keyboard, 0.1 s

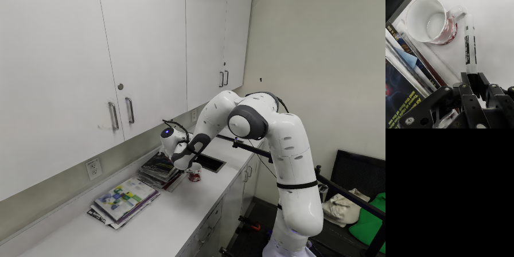R -61 706 921, 17 92 36, 25 31 -92, 18. Camera 866, 0 42 91, 100 0 0

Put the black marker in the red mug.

> d5 r10 w10 i1 e4 j4 x18
